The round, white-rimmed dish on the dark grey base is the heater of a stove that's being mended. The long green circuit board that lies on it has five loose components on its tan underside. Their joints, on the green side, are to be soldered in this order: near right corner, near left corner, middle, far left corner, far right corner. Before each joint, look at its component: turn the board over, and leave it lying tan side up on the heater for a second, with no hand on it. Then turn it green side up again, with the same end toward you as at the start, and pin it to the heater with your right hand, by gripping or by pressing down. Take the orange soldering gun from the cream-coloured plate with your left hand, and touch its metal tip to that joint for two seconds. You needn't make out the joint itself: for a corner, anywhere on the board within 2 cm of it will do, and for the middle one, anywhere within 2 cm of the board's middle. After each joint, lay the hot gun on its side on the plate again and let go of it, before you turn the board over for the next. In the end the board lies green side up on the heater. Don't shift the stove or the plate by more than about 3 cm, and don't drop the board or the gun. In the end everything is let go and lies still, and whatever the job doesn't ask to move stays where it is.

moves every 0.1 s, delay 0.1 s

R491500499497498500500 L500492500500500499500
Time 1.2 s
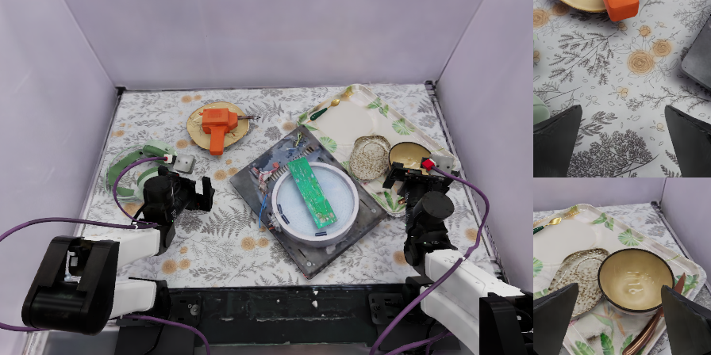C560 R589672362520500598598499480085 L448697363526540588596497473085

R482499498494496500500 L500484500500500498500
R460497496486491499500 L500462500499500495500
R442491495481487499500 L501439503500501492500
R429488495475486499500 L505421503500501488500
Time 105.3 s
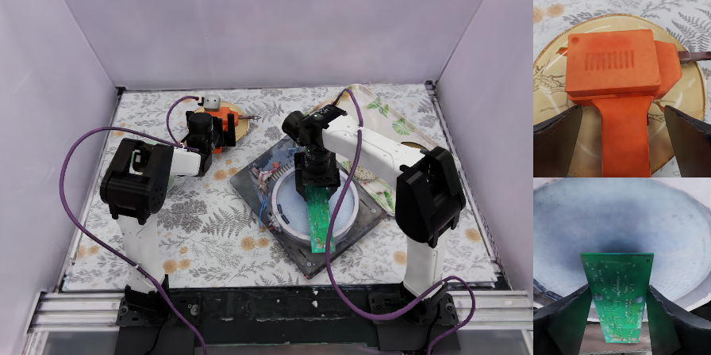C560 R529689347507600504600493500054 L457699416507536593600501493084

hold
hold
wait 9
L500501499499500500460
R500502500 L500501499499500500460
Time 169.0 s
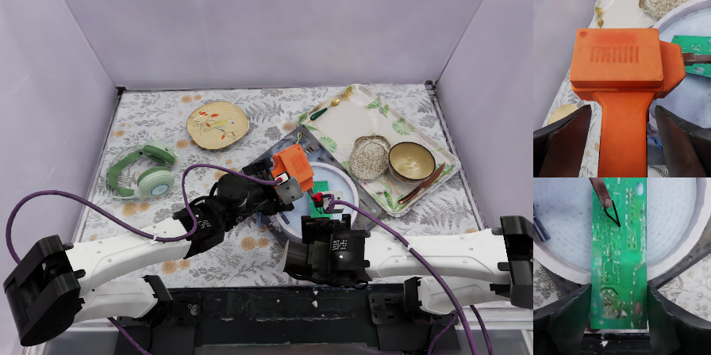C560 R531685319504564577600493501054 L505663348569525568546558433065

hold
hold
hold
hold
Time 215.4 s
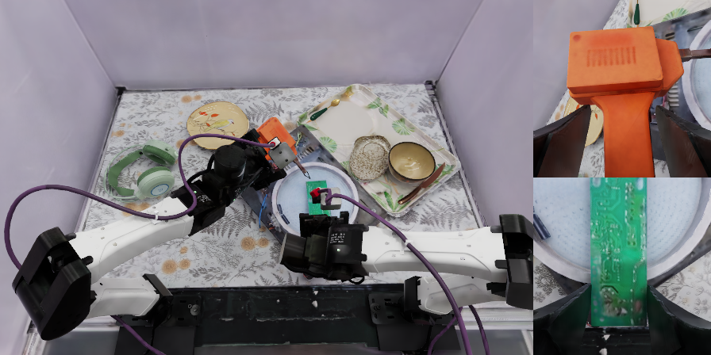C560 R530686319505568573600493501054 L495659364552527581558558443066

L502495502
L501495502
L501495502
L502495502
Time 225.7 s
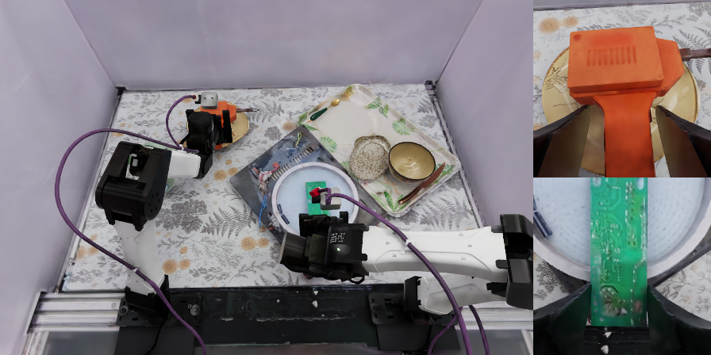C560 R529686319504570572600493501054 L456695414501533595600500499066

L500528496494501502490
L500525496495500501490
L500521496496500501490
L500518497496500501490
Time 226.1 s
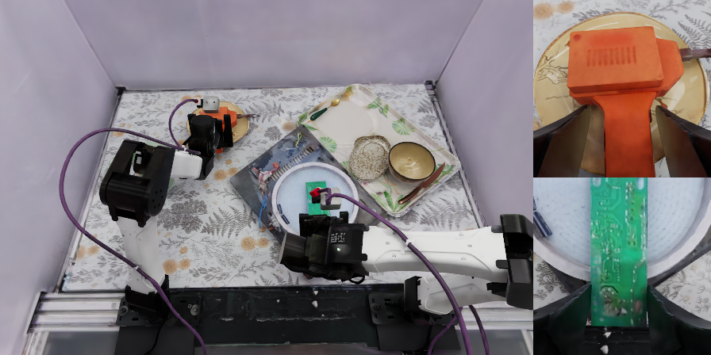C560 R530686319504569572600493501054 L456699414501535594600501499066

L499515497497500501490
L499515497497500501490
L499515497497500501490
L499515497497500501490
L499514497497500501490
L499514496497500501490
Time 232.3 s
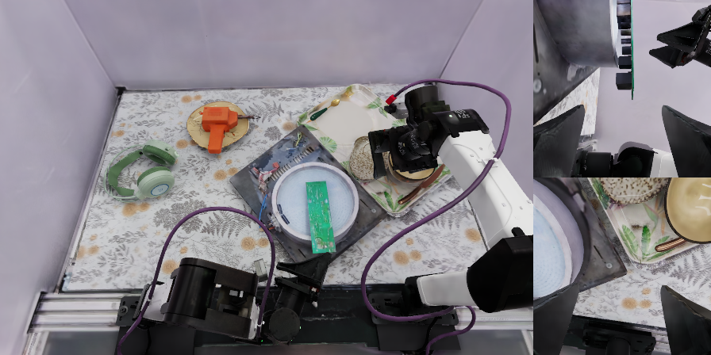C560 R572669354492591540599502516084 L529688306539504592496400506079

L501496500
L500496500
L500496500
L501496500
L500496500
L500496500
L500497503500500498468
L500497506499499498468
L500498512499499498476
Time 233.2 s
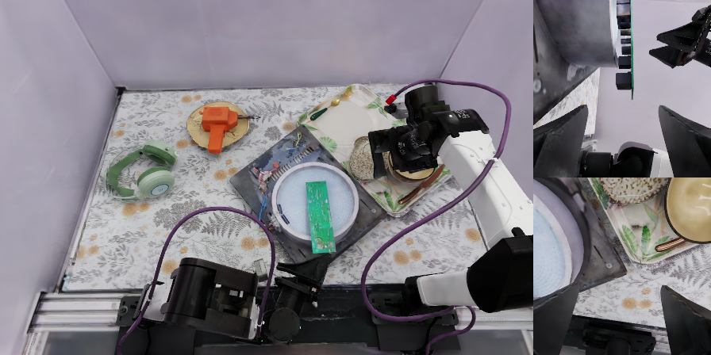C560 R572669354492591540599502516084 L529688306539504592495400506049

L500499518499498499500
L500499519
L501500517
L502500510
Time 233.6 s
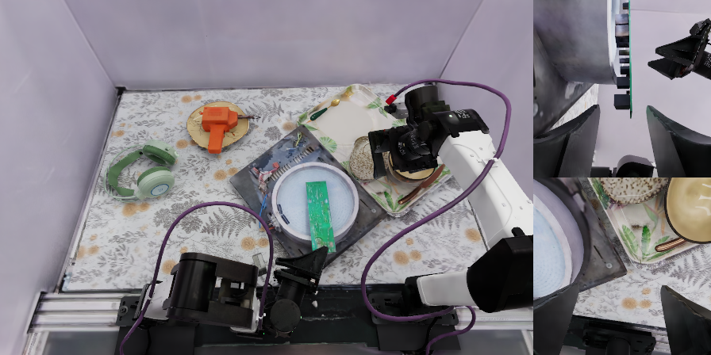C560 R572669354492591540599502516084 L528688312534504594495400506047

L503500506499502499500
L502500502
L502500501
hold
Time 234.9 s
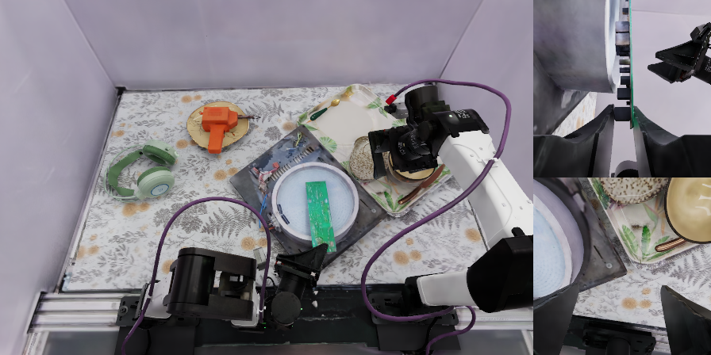C560 R572669354492591540599502516084 L529688314536504593494400507017

hold
L500495499501500499490
L500489499
L498478500506500506490
L496468501510500513490
L492466502519500533490
L488469504525499549490
L485482505530498566490
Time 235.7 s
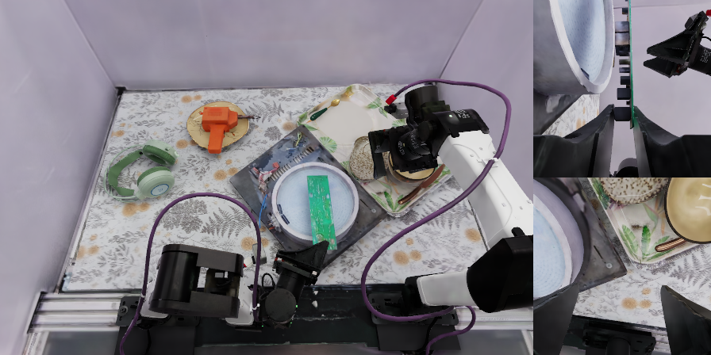C560 R572669354492591540599502516084 L527679314537500593514401495017

L483493505533498576490
L482502505535497584490
L480506505536497588490
L479506505536497590490
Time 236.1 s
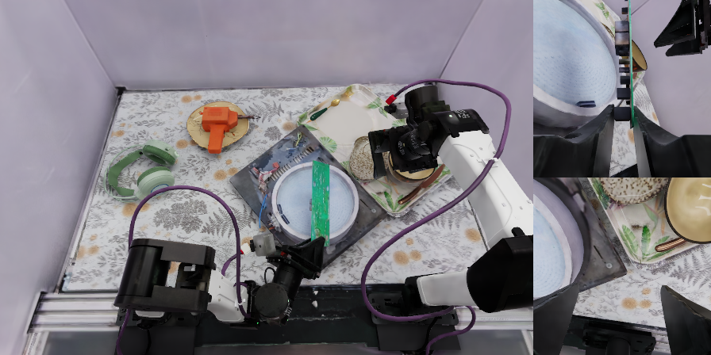C560 R572669354492591540599502516084 L523676315536497593570435471017

L479502505537497592490
L479498506538497592490
L480494504539498592490
L482492503539498592490
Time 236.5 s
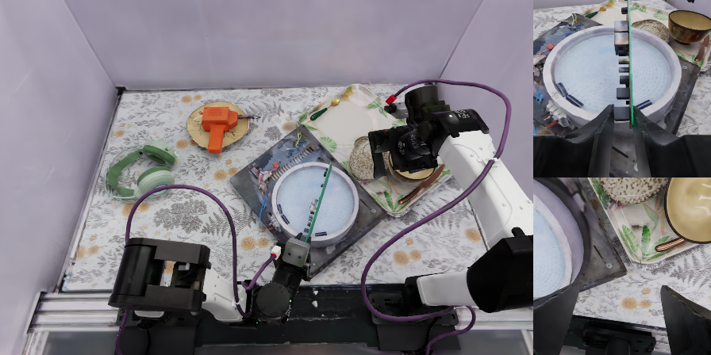C560 R572669354492591540599502516084 L518679318537497593592511464017

L483492502540498593490
L485498502539499593490
L485504502539499592490
L488509500532499578490
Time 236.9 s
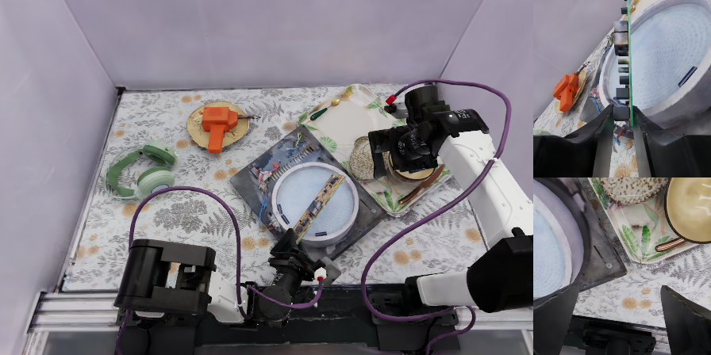C560 R572669354492591540599502516084 L513679319539498592555581478017

L490512499525500562490
L493515498516500541490
L497514497508500522490
L500510496503500508490
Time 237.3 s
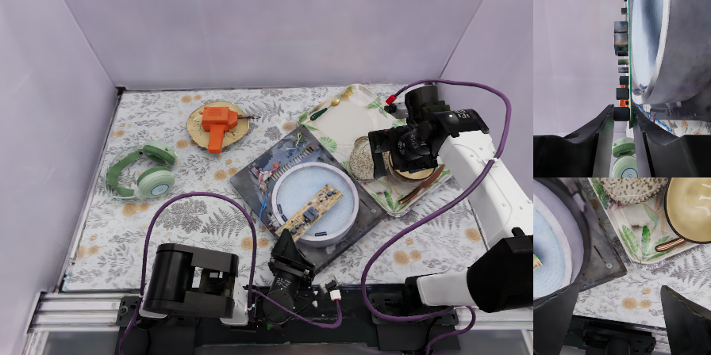C560 R572669354492591540599502516084 L511685320540502592505600496017

L501509496
L501505496
L501504496
L501501496
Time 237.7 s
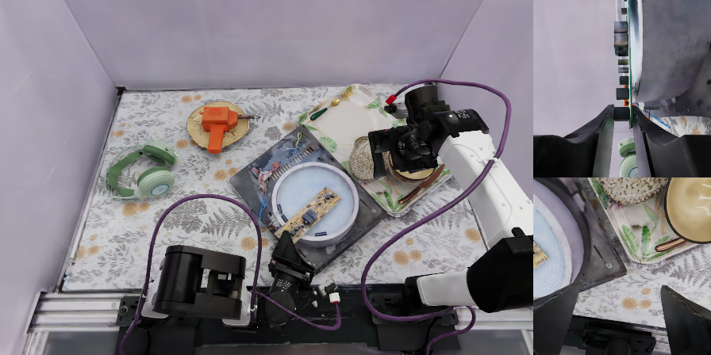C560 R572669354492591540599502516084 L511687320540503592502600496017

L501500496
L502500496
L501500496
L501500496
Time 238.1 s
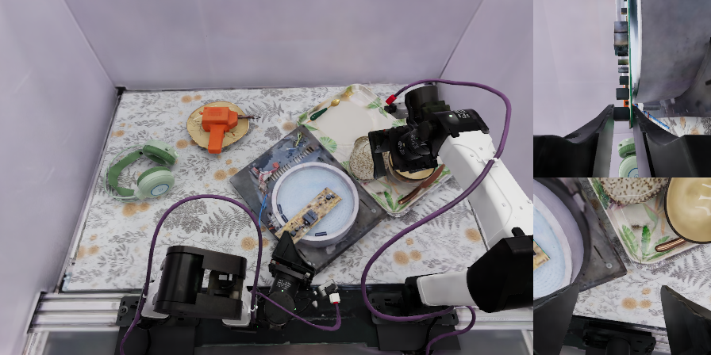C560 R572669354492591540599502516084 L511688319541502591503600496017

L501500497
hold
hold
hold
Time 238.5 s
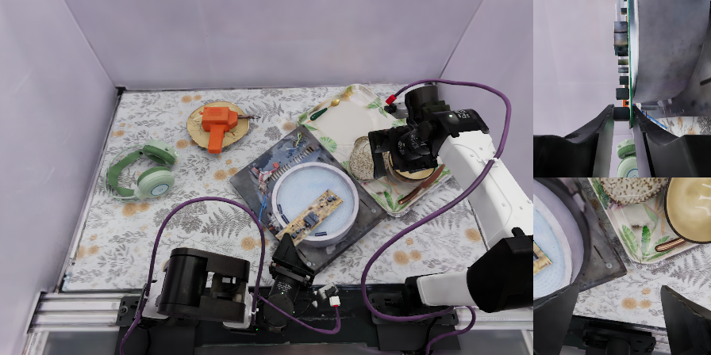C560 R572669354492591540599502516084 L511688318541502591503600497017

hold
hold
hold
hold
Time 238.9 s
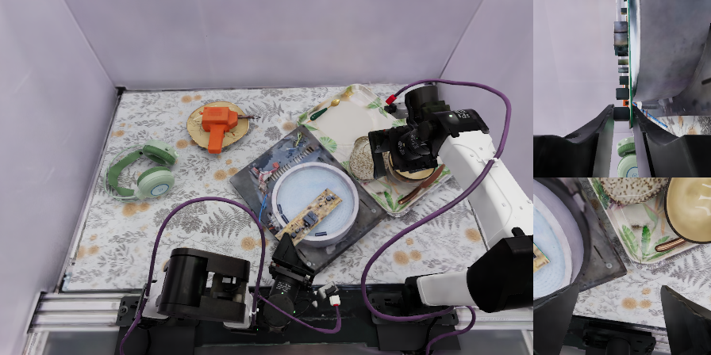C560 R572669354492591540599502516084 L511687319540502592504600497017

hold
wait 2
L500500501500500501536
L500500501500500501536
L500500500500500501533
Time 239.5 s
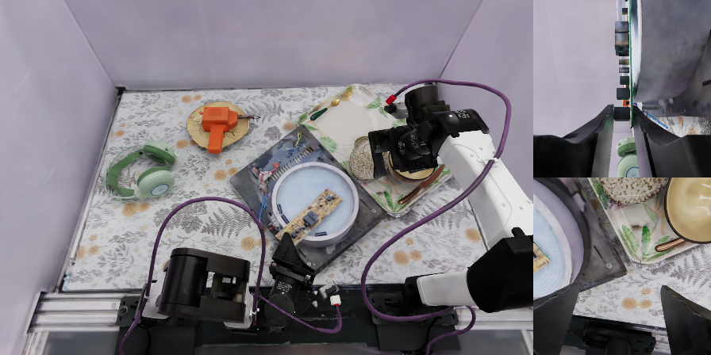C560 R572669354492591540599502516084 L511687319540501592504600497049

hold
hold
hold
hold
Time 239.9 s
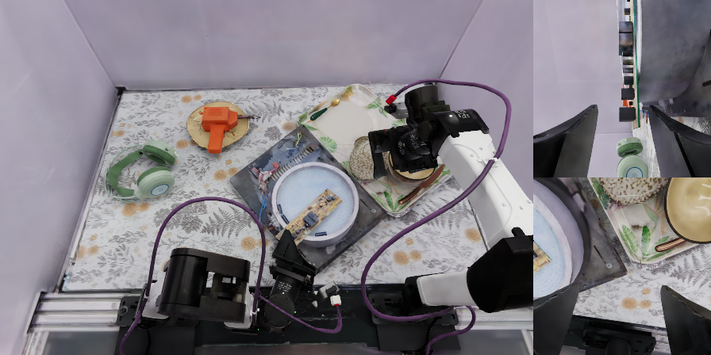C560 R572669354492591540599502516084 L511687319540502592503600497052

hold
hold
L498499498
L496499495
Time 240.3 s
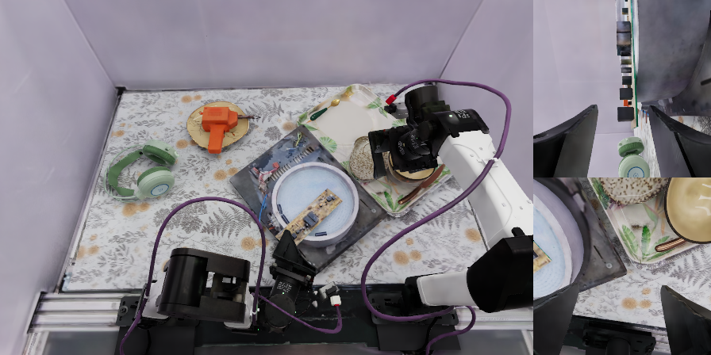C560 R572669354492591540599502516084 L511688319540502592502600497052

L493499489
L489499484
L486499483500499499500
L483499485
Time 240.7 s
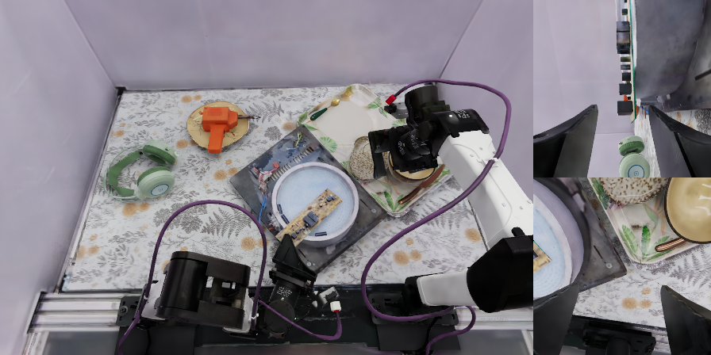C560 R572669354492591540599502516084 L511688314542502591501600497052

L485498491500497498500
L487498494500497498500
L489499498500497498500
L491499499499498497500
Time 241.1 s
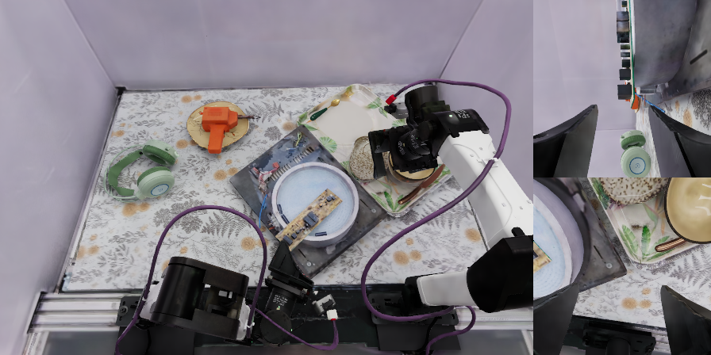C560 R572669354492591540599502516084 L509688312540501592501600498052

L493499500
L494499500
L494499500
L494499500
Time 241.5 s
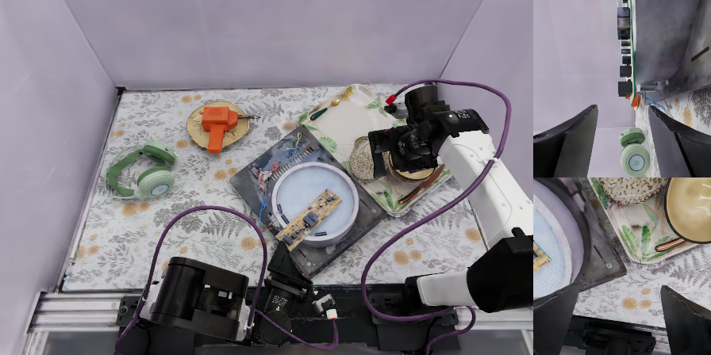C560 R572669354492591540599502516084 L508687312539501592502600498052

L495500500
L497500500
hold
hold
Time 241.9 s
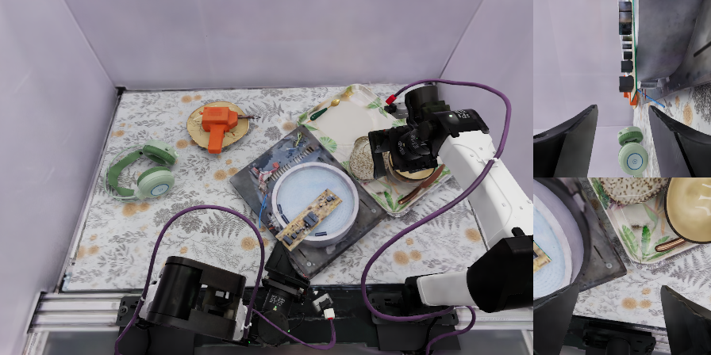C560 R572669354492591540599502516084 L507687312539501592503600497052

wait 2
L502500502500501501500
L504500505
L508501510500503501500
L511502515499505501500
L513503518499506501500
L514503518499506502500
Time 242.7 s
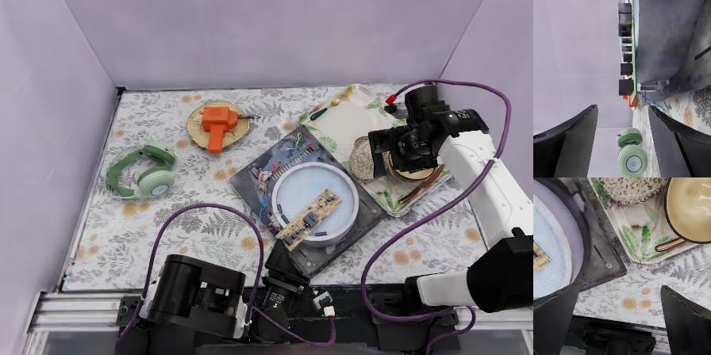C560 R572669354492591540599502516084 L508688314540502592504600497052

L513503513499506502500
L512502509500506501500
L510502505500505501500
L508501504500504501500
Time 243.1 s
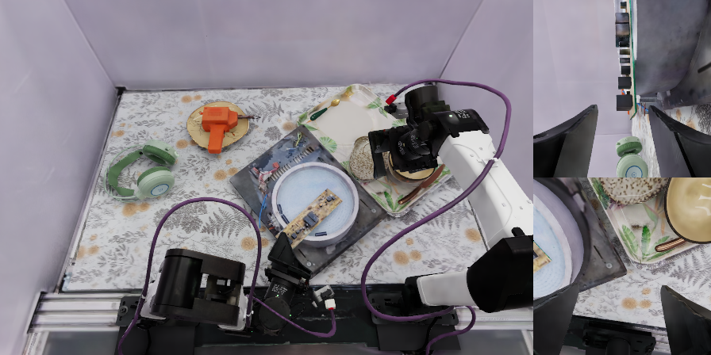C560 R572669354492591540599502516084 L510688317543503590503600495052

L506501503
L504501503
L504501504
L503501504
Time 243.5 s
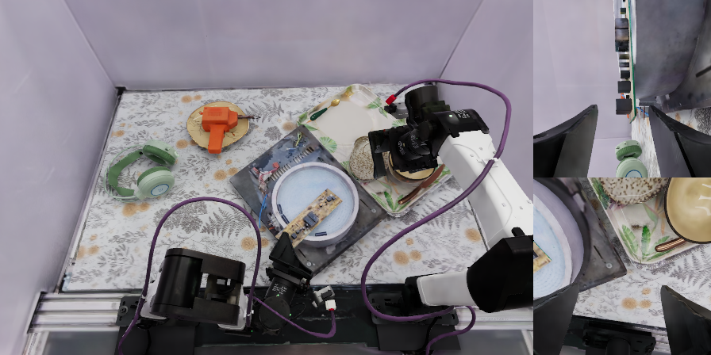C560 R572669354492591540599502516084 L510688317544503590503600495052

L503501503
L502501502
hold
hold
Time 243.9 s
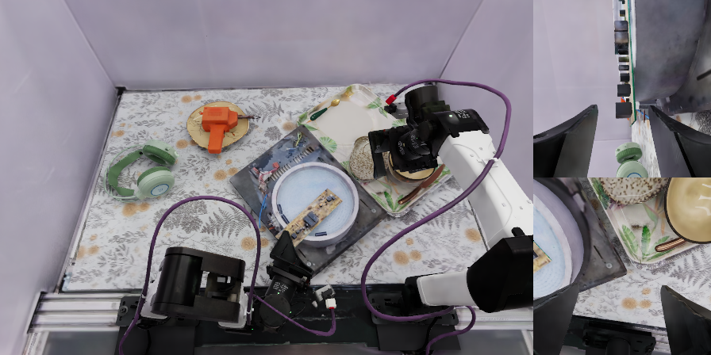C560 R572669354492591540599502516084 L511688318545503589503600495052

hold
hold
hold
hold
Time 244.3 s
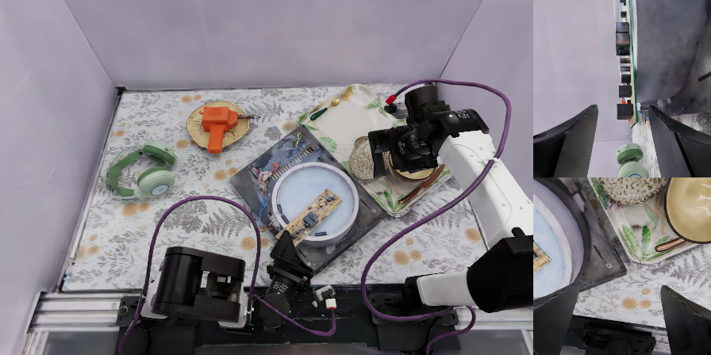C560 R572669354492591540599502516084 L511688318545503589503600495052

hold
hold
hold
hold
L501500499500500500460
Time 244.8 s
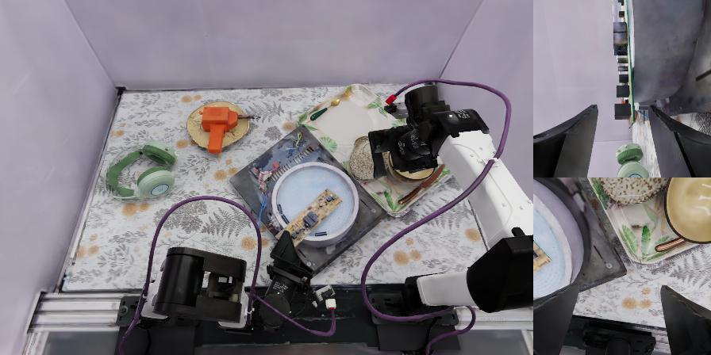C560 R572669354492591540599502516084 L511688318545503589502600495052

L501500500500500500460
L501500499500500500460
L501500499500500500483
L501500499500500500484
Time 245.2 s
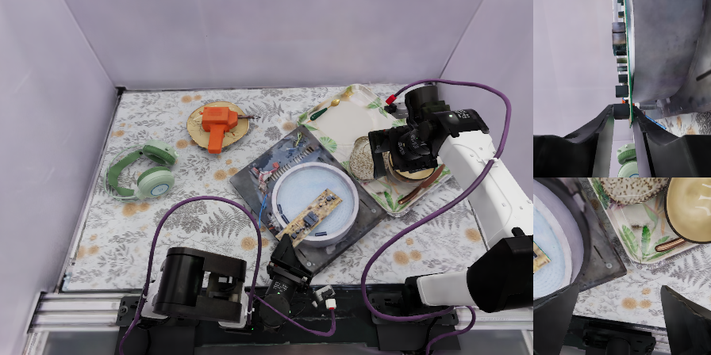C560 R572669354492591540599502516084 L511688318545503589502600496017

L501500500500500500484
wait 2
L501494500501500499490
L500488500
L502477499499499491490
L504467499497499483490
L508463497488498462490
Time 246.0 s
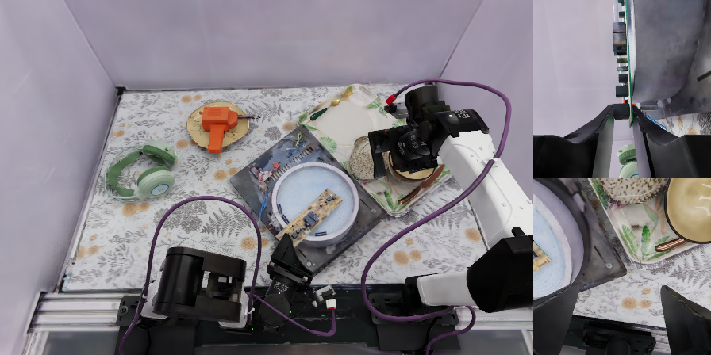C560 R572669354492591540599502516084 L511686318545502589503600496017

L511465496480497444490
L513475495471497430490
L514485495467497423490
L514491495464497419490
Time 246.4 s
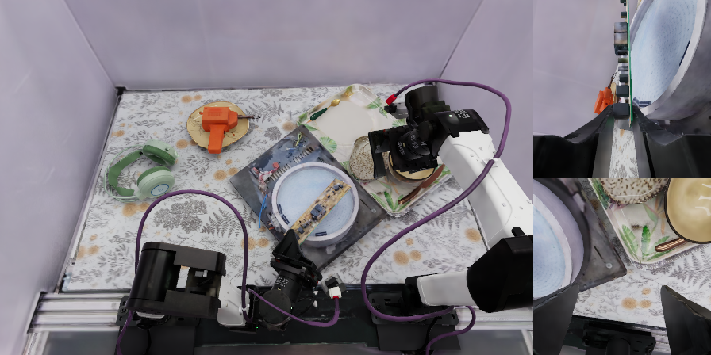C560 R572669354492591540599502516084 L515678317543497590553582477017

L515493494463497416490
L516493494463497414490
L518490494463497412490
L519488494464497410490
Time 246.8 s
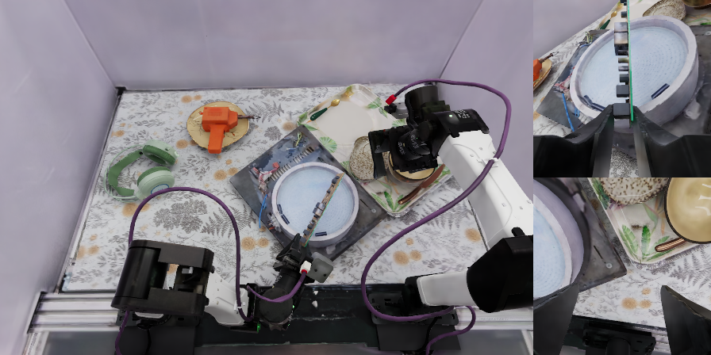C560 R572669354492591540599502516084 L519680316540498592591517461017

L518486495464497409490
L518486495464497408490
L518488496465497408490
L517496496465497410490
